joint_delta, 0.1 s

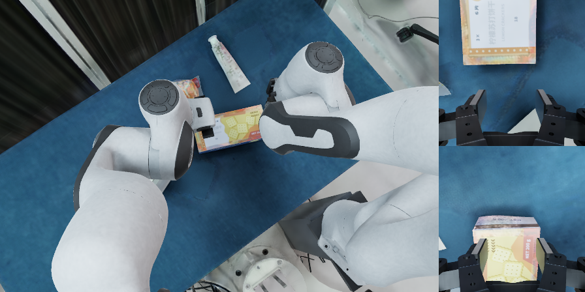R joints 8 -12 -6 -167 17 157 50, 350 -225 115, 5 14 -99, -95 32 0, 48. L joints 8 11 -37 -140 8 149 28, 419 2 113, -1 -4 -100, -95 32 0, 48. Camera 184 41 1075, 17 -11 -98, -53 -85 0

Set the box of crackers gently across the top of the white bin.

R498527463507525514420501 L487530518519528504462499
